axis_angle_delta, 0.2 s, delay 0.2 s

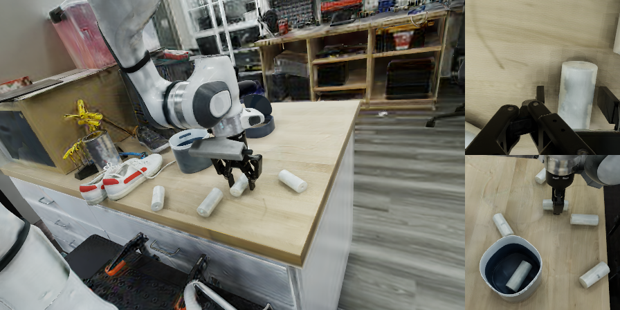R 458 -74 15, -1 0 -100, -5 100 0, 58. Camera -21 -418 433, 71 52 -48, 48 -85 -22

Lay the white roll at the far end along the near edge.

position: 0.3 0.3 0.1; rotation: -0.07 -0.41 -0.91 2.1; gripper: 1.8
